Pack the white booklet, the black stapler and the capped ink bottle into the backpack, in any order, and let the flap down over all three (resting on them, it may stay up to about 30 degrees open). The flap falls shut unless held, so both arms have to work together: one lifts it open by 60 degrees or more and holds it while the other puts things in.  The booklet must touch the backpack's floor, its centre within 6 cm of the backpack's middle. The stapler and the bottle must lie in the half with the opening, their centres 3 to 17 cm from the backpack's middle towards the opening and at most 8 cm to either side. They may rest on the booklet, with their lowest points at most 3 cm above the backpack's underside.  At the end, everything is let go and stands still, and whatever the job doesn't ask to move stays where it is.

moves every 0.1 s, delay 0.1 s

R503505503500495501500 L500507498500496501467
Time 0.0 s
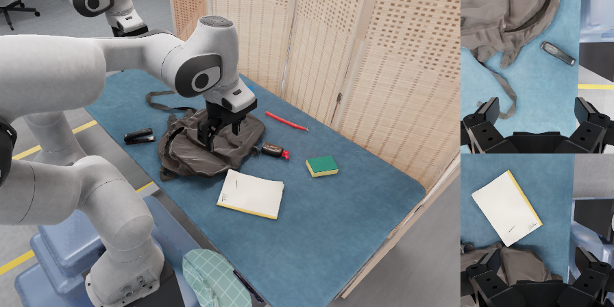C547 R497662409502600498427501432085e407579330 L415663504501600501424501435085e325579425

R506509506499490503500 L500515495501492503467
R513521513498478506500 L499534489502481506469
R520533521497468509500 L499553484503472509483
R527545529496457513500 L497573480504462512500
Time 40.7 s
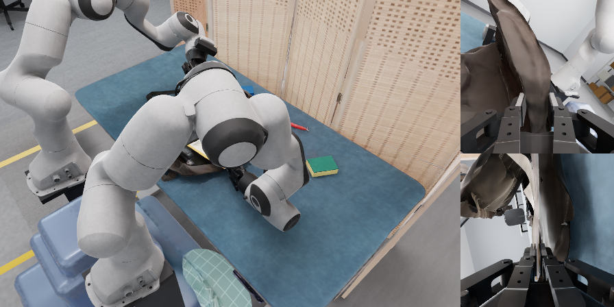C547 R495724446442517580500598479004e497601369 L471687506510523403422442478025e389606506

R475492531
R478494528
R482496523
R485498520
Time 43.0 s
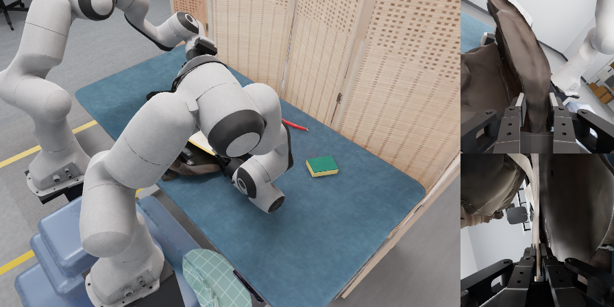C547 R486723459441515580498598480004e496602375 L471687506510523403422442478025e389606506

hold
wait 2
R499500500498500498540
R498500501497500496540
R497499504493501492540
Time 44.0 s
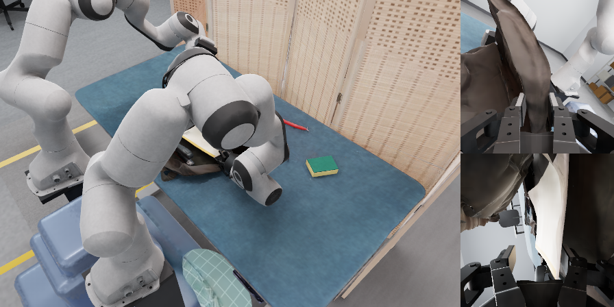C547 R485722463445527579508596473063e490596377 L471687506510522403422442478025e389606506

R495503499480502478507
R499505494479503480500
R501503493479504483500
R505497488482504487500
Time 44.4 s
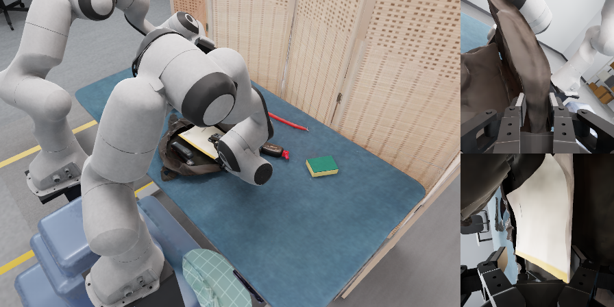C547 R484726463454552572527586456070e479588380 L471687506510522403422442478025e389606506

R509492485485504491500
R513480478491504494500
R517472472494504496500
R521466463494503497500
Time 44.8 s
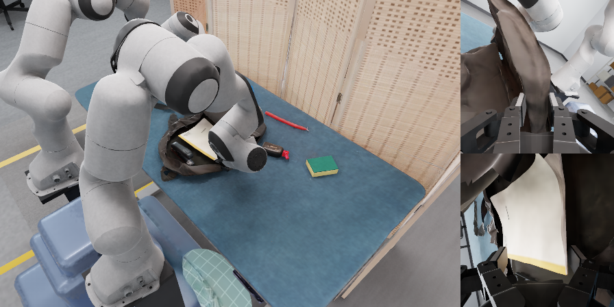C547 R486724460460562568532579447070e471583379 L471687506510522403422442478025e389606506

R525461456494502497500
R532465447491502496500
R537471440488503494500
R544480438483505493500
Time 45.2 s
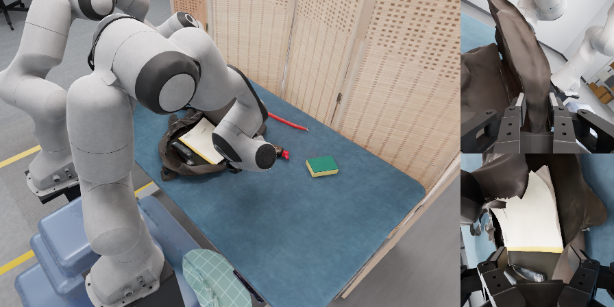C547 R496717447464568563535573441070e463577372 L471687506510522403422442478025e389606506

R549486438480507492500
R558489454476514493500
R565489469473520494500
R568487492471525496500
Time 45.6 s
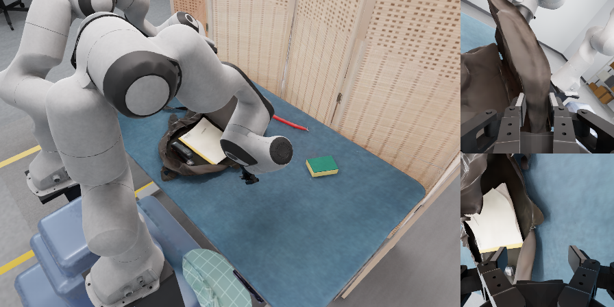C547 R512715431474583549533556424070e458575368 L471687506510522403422442478025e389606506

R556487506478522497500
R555488517479523497500
R545494517484520498500
R548500527482522500500
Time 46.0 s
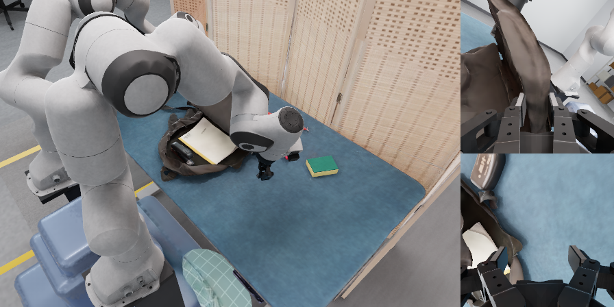C547 R526710432485593533515535408070e459575369 L471687506510522403422442478025e389606506

R539503525487518500500
R544505535485521501500
R535505529489517501500
R534509546488520503500
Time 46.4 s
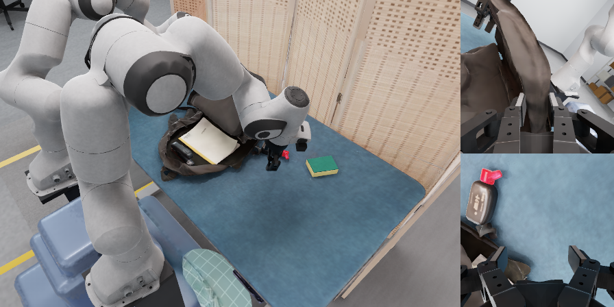C547 R535711439489597521498521402070e465579374 L471687506510522403422442478025e389606506

R533512562487522505500
R532515573486524506500
R532517579486523507500
R529516566489519505500
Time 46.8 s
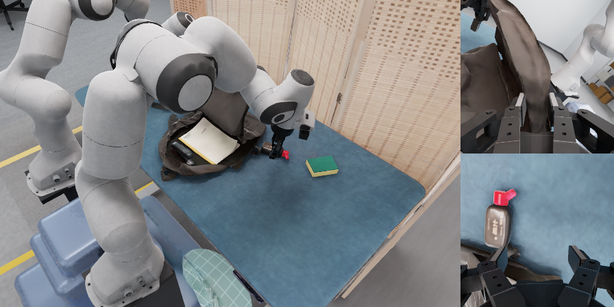C547 R539714457485598512476509403070e473586383 L471687506510522403422442478025e389606506

R528514549491515503500
R524508528494510501500
R520502512495506499500
R516496504496504498500
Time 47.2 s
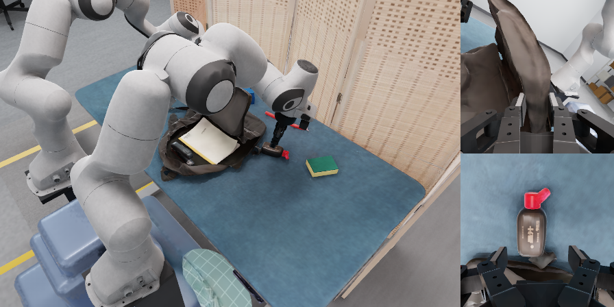C547 R543719469482598508466502406070e480595393 L471687506510522403422442478025e389606506

R513493501497503498500
R510492501497503498500
R509493502498502498500
R507495502498502498500
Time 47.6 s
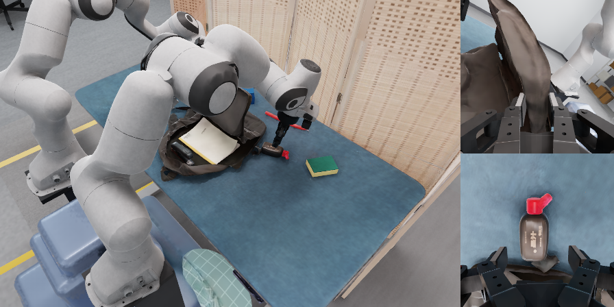C547 R545718469482598507465500406070e481596393 L471687506510522403422442478025e389606506

R504498502
R502500501
hold
hold
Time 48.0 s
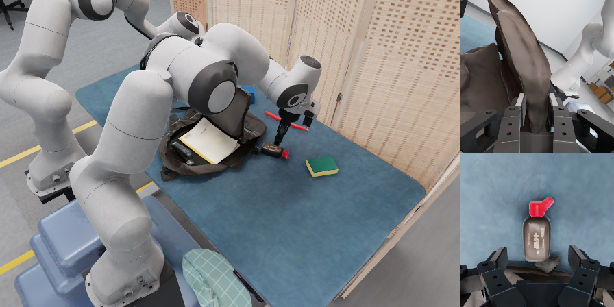C547 R546717470484598506463500407070e481597394 L471687506510522403422442478025e389606506

hold
hold
hold
hold
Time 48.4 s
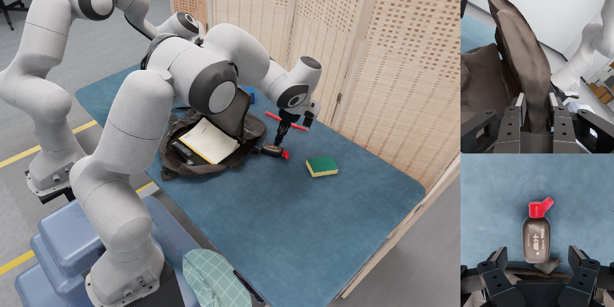C547 R546717469484598506463500407070e481597394 L471687506510522403422442478025e389606506

hold
R499504500
R497509501
R495521503500501500500
R493529504501502500500
R494526505
R494527505
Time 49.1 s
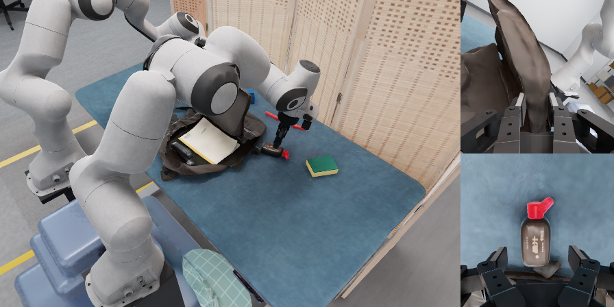C547 R545723470483598505463499407070e482599396 L471687506510522403422442478025e389606506

R494523505
R494520505502502499500
R495514505
R495512504
